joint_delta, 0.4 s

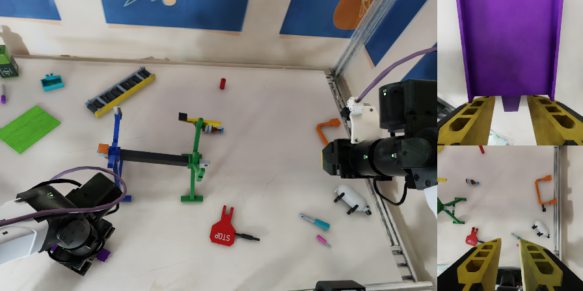R joints -2 64 75 -72 -1 -1, 253 -313 239, 47 0 -89, 0 -100 0, 26. L joints -39 79 39 -50 0 -99, 156 178 21, 1 -1 -100, 87 -49 2, 47. Camera -1 -2 699, 53 -14 -84, -8 -99 12

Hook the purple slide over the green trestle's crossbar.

R500500500500500500501 L502514501504500503501
